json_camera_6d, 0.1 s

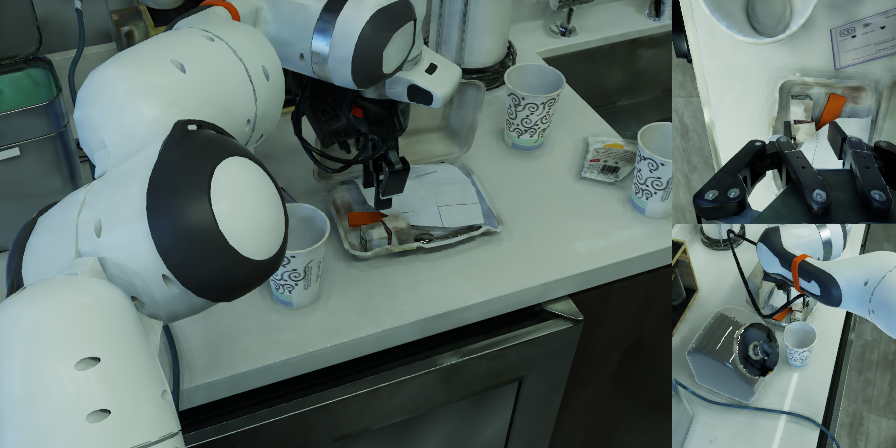R 53 -42 1171, -1 74 67, -31 -64 70, 42. Camera 859, 0 -74 -68
{"arm": {"position": [0.053, -0.042, 1.171], "rotation": [-0.950, 0.206, -0.234, -0.312, -0.641, 0.701], "gripper": 0.042}}

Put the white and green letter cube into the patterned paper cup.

{"arm": {"position": [0.054, -0.040, 1.172], "rotation": [-0.951, 0.201, -0.236, -0.310, -0.643, 0.700], "gripper": 0.042}}
